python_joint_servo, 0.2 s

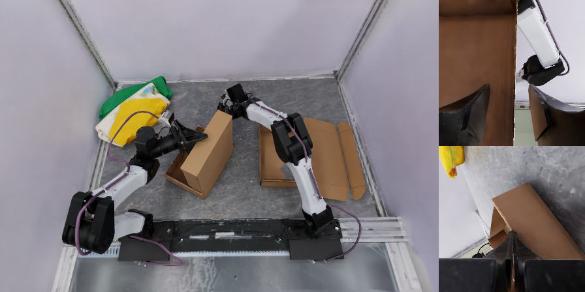R joints 28 139 108 -22 -40 49, 422 73 72, 9 79 -60, -8 -60 -80, 0. L joints -15 70 29 35 46 -82, 268 80 242, 47 -88 -8, -1 -9 100, 47. Camera -163 -2 982, 48 3 -88, -1 -100 -4
right.servo_j([0.496, 2.424, 1.882, -0.391, -0.704, 0.861])
right.gripper.move(0.000)
left.servo_j([-0.265, 1.221, 0.505, 0.603, 0.809, -1.429])
left.gripper.move(0.047)

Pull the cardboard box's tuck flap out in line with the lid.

right.servo_j([0.498, 2.426, 1.884, -0.408, -0.680, 0.858])
left.servo_j([-0.272, 1.237, 0.503, 0.635, 0.806, -1.451])
